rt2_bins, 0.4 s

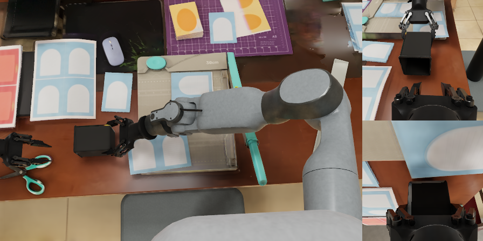R 390 239 67, -1 82 -57, -100 -2 0, 82. L 345 394 111, 1 -68 -73, -100 -2 0, 43. Camera 111 10 1088, 31 -2 -95, -5 -100 0

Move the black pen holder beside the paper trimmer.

0 128 129 124 128 128 128 140 128 128 128 128 128 128 136
